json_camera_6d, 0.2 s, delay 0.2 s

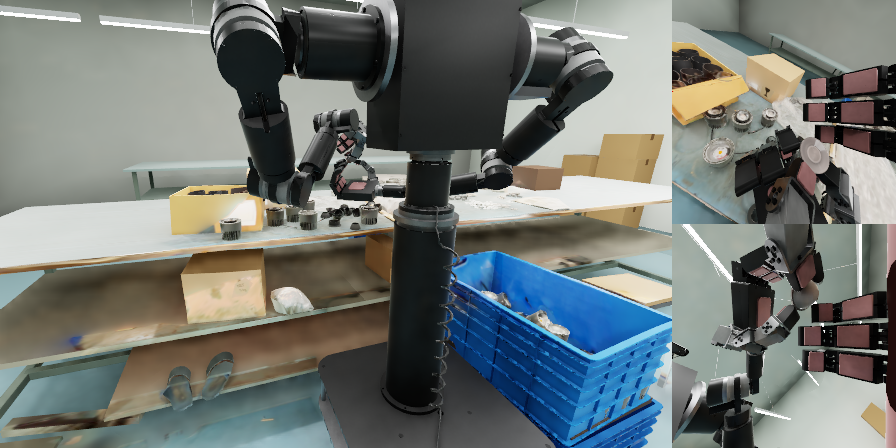R 50 -260 1332, -28 -77 58, -93 7 -36, 26, tips -23 92 161, -25 130 158, -40 137 123, -36 158 99. L 50 -280 1331, 52 71 47, 23 41 -88, 34, tips -21 -98 158, -25 -148 163, -39 -150 124, -39 -169 98. Camera 389, 0 -96 -28
{"right": {"position": [0.050, -0.260, 1.332], "rotation": [-0.235, 0.639, 0.733, -0.931, 0.068, -0.358], "gripper": 0.026, "thumb": [-0.023, 0.092, 0.161], "index": [-0.025, 0.130, 0.158], "middle": [-0.040, 0.137, 0.123], "ring": [-0.036, 0.158, 0.099]}, "left": {"position": [0.050, -0.280, 1.331], "rotation": [0.820, -0.570, -0.048, 0.234, 0.412, -0.880], "gripper": 0.034, "thumb": [-0.021, -0.098, 0.158], "index": [-0.025, -0.148, 0.163], "middle": [-0.039, -0.150, 0.124], "ring": [-0.039, -0.169, 0.098]}}

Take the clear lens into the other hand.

{"right": {"position": [0.050, -0.260, 1.332], "rotation": [-0.234, 0.634, 0.737, -0.931, 0.072, -0.357], "gripper": 0.054, "thumb": [-0.023, 0.092, 0.161], "index": [-0.025, 0.148, 0.175], "middle": [-0.031, 0.170, 0.150], "ring": [-0.028, 0.188, 0.122]}, "left": {"position": [0.050, -0.280, 1.331], "rotation": [0.820, -0.571, -0.049, 0.235, 0.413, -0.880], "gripper": 0.033, "thumb": [-0.022, -0.098, 0.158], "index": [-0.025, -0.149, 0.163], "middle": [-0.039, -0.150, 0.124], "ring": [-0.039, -0.169, 0.098]}}
